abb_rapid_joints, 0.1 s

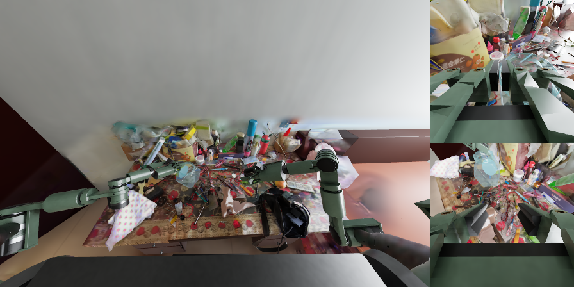R joints 116 -76 -79 -121 58 101 -18, 500 -175 214, 37 64 -67, 86 -51 -1, 48. L joints 63 58 -32 -116 8 49 -62, 617 189 168, 72 -51 -47, -59 -81 -1, 4. Torso joints 597. Base. Camera 105 0 732, 79 -2 -62, -1 -100 2
T_ROB_R: MoveAbsJ [116.2,-75.5,-79.2,-120.7,58.4,101.0,-18.2], vmax, fine, tool0;
T_ROB_R: g_MoveTo 48.4;
T_ROB_L: MoveAbsJ [63.2,57.6,-32.0,-116.3,8.5,49.4,-61.8], vmax, fine, tool0;
T_ROB_L: g_MoveTo 3.8;
Set_torso [596.9];
Set_base [0.0,0.0,0.0];

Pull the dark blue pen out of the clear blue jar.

T_ROB_R: g_MoveTo 49.9;
T_ROB_L: MoveAbsJ [63.2,55.7,-32.0,-114.2,6.5,43.9,-61.0], vmax, fine, tool0;
T_ROB_L: g_MoveTo 0.0;
